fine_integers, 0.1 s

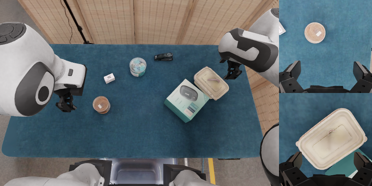R 543 -399 189, 0 1 -100, -100 -7 0, 85. L 325 248 302, -2 -1 -100, -100 -1 2, 85. Camera 146 -2 849, 35 2 -94, 6 -100 1
54321,-39854,18917,-22916,21448,95,8494,32472,24761,30199,22189,-21913,-133,8498

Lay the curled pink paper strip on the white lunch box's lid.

54429,-39920,18708,-22975,21477,85,8493,32469,24761,30196,22189,-21912,-134,8500
